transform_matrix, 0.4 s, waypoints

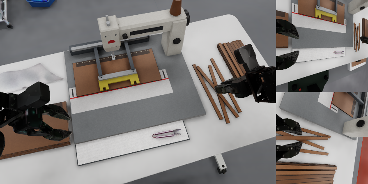R 511 -300 44, 51 15 -85, 27 -96 0, 23. L 443 259 137, 0 -54 -84, -100 -1 0, 40. Camera 148 106 834, 46 -11 -88, -23 -97 0
right matrix: 0.815 0.275 0.510 0.511 0.231 -0.962 0.149 -0.300 0.531 -0.004 -0.847 0.044; gripper: 0.023
left matrix: 0.006 -1.000 0.001 0.443 -0.842 -0.006 -0.539 0.259 0.539 0.002 -0.842 0.137; gripper: 0.040

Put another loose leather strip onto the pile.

right matrix: 0.814 0.279 0.509 0.508 0.233 -0.960 0.153 -0.299 0.532 -0.006 -0.847 0.015; gripper: 0.024
left matrix: 0.007 -1.000 0.000 0.443 -0.843 -0.006 -0.539 0.259 0.539 0.004 -0.843 0.137
